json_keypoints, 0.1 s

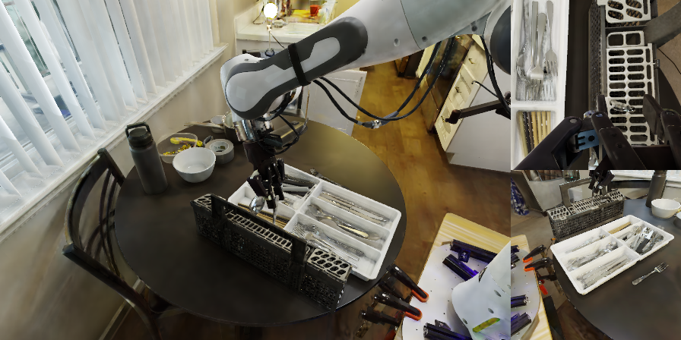R 501 153 220, -47 14 -87, -12 97 22, 39. Camera 221 557 731, 50 -58 -64, -77 -64 -1
{"arm": {"points": [558.0, 136.9, 324.8, 504.5, 124.8, 214.1, 497.6, 182.0, 226.9]}}

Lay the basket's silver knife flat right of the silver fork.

{"arm": {"points": [556.3, 134.7, 327.7, 503.1, 122.5, 216.8, 496.3, 179.5, 229.4]}}
